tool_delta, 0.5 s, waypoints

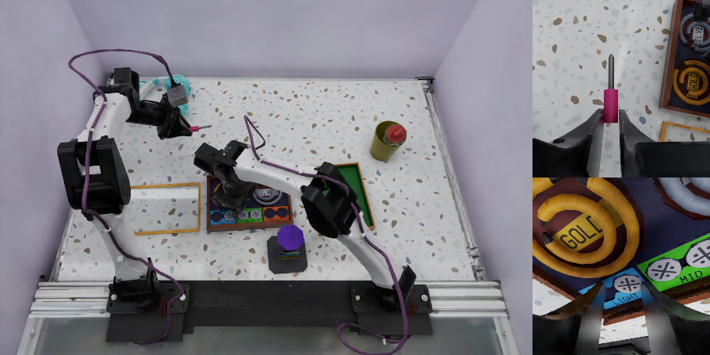R -89 938 405, 0 100 7, 87 3 -50, 39. L -204 820 599, 83 51 23, 28 -2 -96, 14. Camera 964, 1 88 48, 100 -1 0

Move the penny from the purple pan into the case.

R500504500497500500501 L500500500500500500486
